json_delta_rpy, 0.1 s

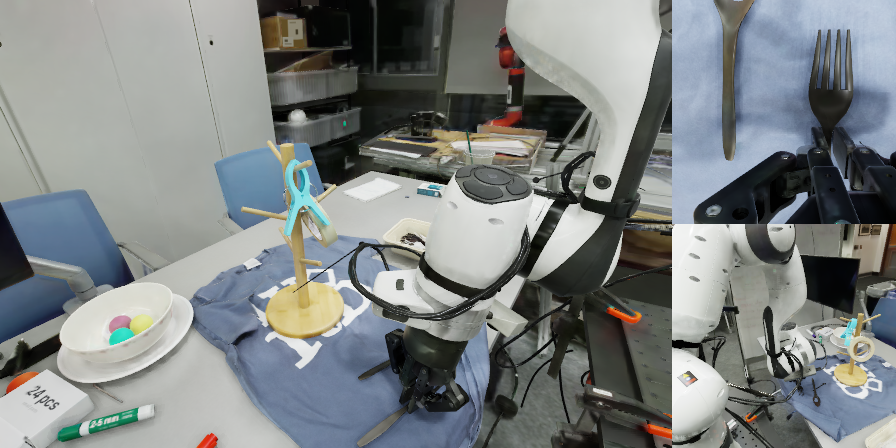R 421 175 22, 16 4 -99, -89 44 -13, 13. Camera 344 491 470, 46 -77 -45, -87 -50 -4

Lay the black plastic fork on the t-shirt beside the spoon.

{"arm": {"position": {"x": 0.4, "y": -0.2, "z": 0.3}, "grip": 0.48}}
